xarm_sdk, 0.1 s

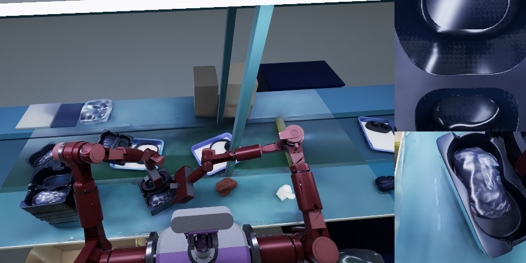R 332 132 181, -3 62 -78, 100 5 0, 91. L 458 237 88, 0 2 -100, 90 44 1, 82. Camera -128 17 1215, 65 -4 -76, -7 -100 -1
right.set_servo_cartesian([331.7, 132.2, 181.1, 179.8, -38.5, 93.1])
right.set_gripper_position(841)
left.set_servo_cartesian([457.6, 236.8, 87.7, 179.3, -1.1, 116.3])
left.set_gripper_position(754)

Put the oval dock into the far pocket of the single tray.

right.set_servo_cartesian([332.6, 131.1, 183.4, 179.8, -38.4, 93.1])
right.set_gripper_position(850)
left.set_servo_cartesian([457.5, 236.8, 85.5, 179.1, -0.9, 116.8])
left.set_gripper_position(376)
